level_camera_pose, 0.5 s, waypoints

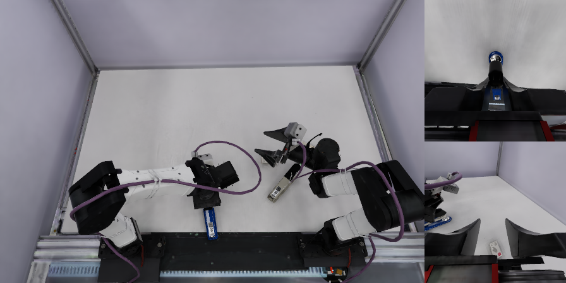R 136 810 458, -87 -2 49, 49 -11 86, 65. L -43 912 292, -1 97 26, 99 -3 14, 28. Camera 963, -3 87 50, 100 3 0
R534702364413498549549489586065 L489728323499597526599497514028

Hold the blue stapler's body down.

R534702364413498549549489586064 L488720327533592481593472526000
